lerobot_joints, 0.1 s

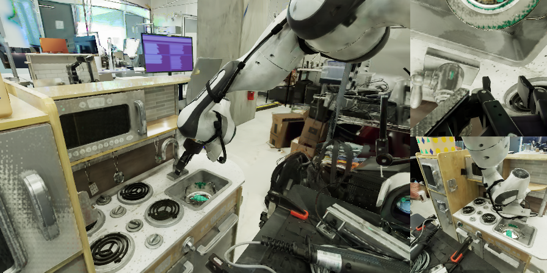R joints -27 67 18 -85 9 169 -56, 748 -131 84, 39 18 -90, -43 90 -1, 34. Camera 191 367 529, 61 -70 -37, -75 -66 3
{"j1.pos": -27.4, "j2.pos": 67.4, "j3.pos": 18.4, "j4.pos": -84.5, "j5.pos": 8.7, "j6.pos": 168.9, "j7.pos": -56.2, "grip.pos": 41}

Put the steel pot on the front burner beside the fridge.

{"j1.pos": -33.2, "j2.pos": 72.7, "j3.pos": 21.3, "j4.pos": -74.7, "j5.pos": -3.6, "j6.pos": 155.3, "j7.pos": -61.7, "grip.pos": 41}
